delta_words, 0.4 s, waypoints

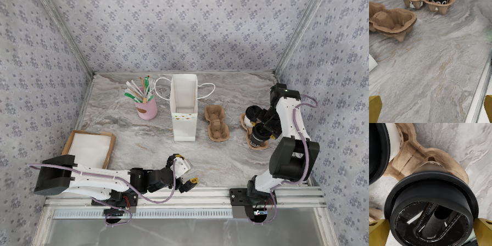R 348 810 431, 0 100 1, 73 0 -68, 77. L 9 835 259, 74 49 46, 52 1 -85, 93. Camera 952, -1 87 50, 100 1 0

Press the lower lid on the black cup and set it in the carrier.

R left 1 down 9 near 4 tipnear 1 cw 1 close 5 L right 0 tipaway 0 open 1
